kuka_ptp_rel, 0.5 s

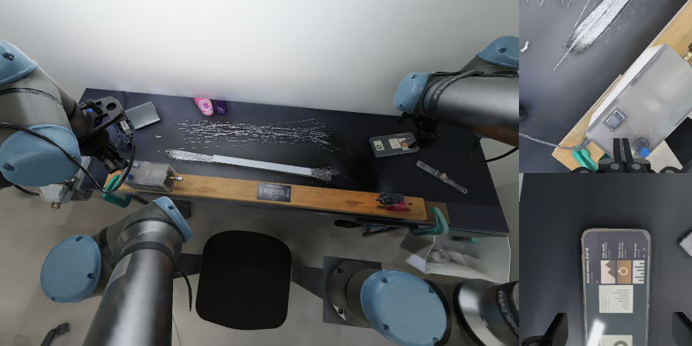R joints -95 -104 -118 -48 92 69, 479 -481 65, 0 0 -100, -97 -26 0, 87. L joints -52 -50 -143 -76 92 86, 246 336 155, 0 0 -100, -75 -67 0, 0. Camera 49 -38 671, 38 3 -93, 10 -99 1

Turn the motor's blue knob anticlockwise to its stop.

R: GRIP(87.6)
L: PTP_REL {A1 0.07, A2 0.46, A3 -1.84, A4 1.27, A5 -0.14, A6 0.08}
L: GRIP(0.3)
